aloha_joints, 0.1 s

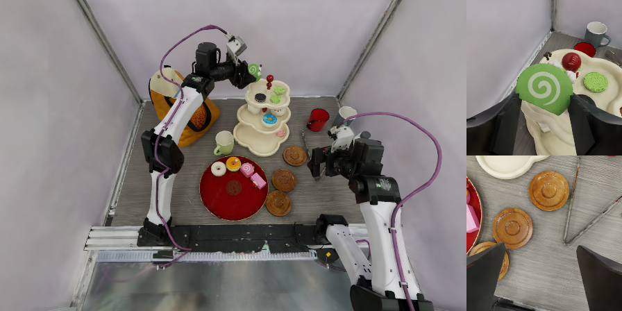R joints -5 40 49 -48 -15 -12, 217 -283 220, 77 20 -61, 25 -97 0, 82. L joints -24 130 135 -14 40 8, 537 -40 345, 45 -89 -12, -89 -45 -3, 54. Camera -116 16 854, 50 2 -87, -1 -100 -2
[-0.412, 2.265, 2.358, -0.238, 0.691, 0.131, 0.62, -0.089, 0.697, 0.858, -0.841, -0.265, -0.201, 0.95]

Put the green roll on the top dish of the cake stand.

[-0.439, 2.326, 2.371, -0.218, 0.631, 0.104, 0.49, -0.089, 0.697, 0.858, -0.841, -0.265, -0.201, 0.96]
